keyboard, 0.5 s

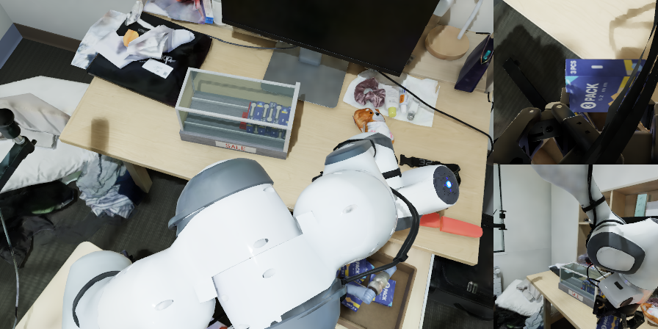R 236 994 348, -31 93 20, 92 25 31, 63. Camera 1122, 0 90 43, 100 0 0

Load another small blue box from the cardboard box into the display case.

> a12 r2 w57 i8 q10 j4
